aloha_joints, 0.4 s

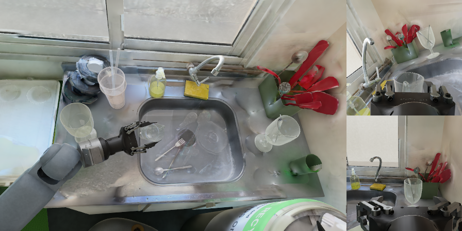R joints -122 53 120 120 65 -34 -55, 303 -453 273, 89 37 -27, 38 -92 1, 103. L joints 69 -49 -31 -133 -15 22 34, 434 64 138, 65 -73 -21, -73 -53 -42, 59. Camera 142 59 863, 45 -4 -89, 26 -95 18
[1.208, -0.852, -0.542, -2.326, -0.262, 0.379, 0.594, 0.57, -2.131, 0.928, 2.099, 2.091, 1.138, -0.587, -0.953, 1.00]

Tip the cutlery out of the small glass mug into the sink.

[1.488, -0.914, -0.851, -2.396, -0.469, 0.365, 0.693, 0.39, -2.131, 0.928, 2.099, 2.091, 1.138, -0.587, -0.953, 1.00]
